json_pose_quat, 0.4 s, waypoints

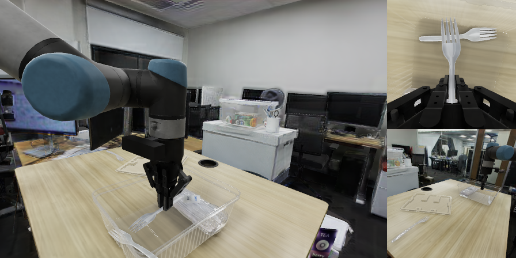R 423 -324 83, 0 0 -100, -1 100 0, 9. Camera 141 -596 340, 79 57 -22, 59 -80 5
{"arm": {"position": [0.423, -0.324, 0.083], "rotation": [0.002, 0.006, -1.000, -0.001], "gripper": 0.009}}

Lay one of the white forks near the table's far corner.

{"arm": {"position": [0.423, -0.324, 0.145], "rotation": [0.000, 0.005, -1.000, 0.002], "gripper": 0.000}}
